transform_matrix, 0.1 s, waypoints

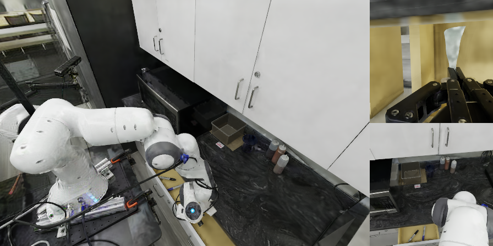R 409 -180 -90, 22 23 -95, 7 -97 -22, 5. Camera 144 -528 1036, 38 64 -67, 85 -52 -1
matrix: 0.974 0.066 0.216 0.409 0.014 -0.972 0.234 -0.180 0.225 -0.225 -0.948 -0.090; gripper: 0.005

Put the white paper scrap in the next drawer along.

matrix: 0.972 0.079 0.222 0.414 0.024 -0.971 0.240 -0.182 0.235 -0.227 -0.945 -0.107; gripper: 0.000
